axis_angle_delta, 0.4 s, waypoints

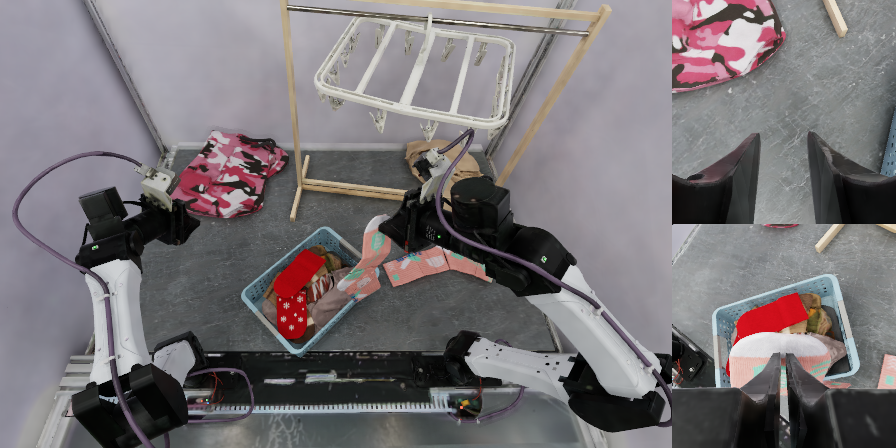R 178 -106 359, 66 64 -39, 56 -77 -31, 4. L 278 312 237, 81 -39 -43, -43 -90 1, 32. Camera -193 1 891, 57 -2 -82, -1 -100 2

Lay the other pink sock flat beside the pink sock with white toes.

right position: 2.5 2.1 2.8; rotation: 0.57 -0.81 0.15 9.8; gripper: 0.0
left position: 0.0 0.0 0.0; rotation: 0.82 -0.49 -0.30 0.1; gripper: 3.1
